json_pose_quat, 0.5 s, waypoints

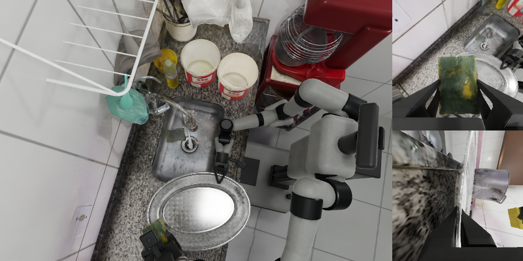R 326 171 35, -9 95 -31, 4 31 95, 4. L 502 418 297, 40 -42 -81, -72 -69 0, 65. Camera 401 246 1197, 7 -24 -97, -97 -22 -1
{"right": {"position": [0.326, 0.171, 0.035], "rotation": [0.049, 0.011, -0.809, -0.586], "gripper": 0.004}, "left": {"position": [0.502, 0.418, 0.297], "rotation": [0.118, 0.876, -0.374, 0.281], "gripper": 0.065}}

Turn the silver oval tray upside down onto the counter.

{"right": {"position": [0.327, 0.169, 0.034], "rotation": [0.047, 0.014, -0.811, -0.582], "gripper": 0.000}, "left": {"position": [0.507, 0.453, 0.365], "rotation": [0.098, 0.875, -0.359, 0.310], "gripper": 0.060}}
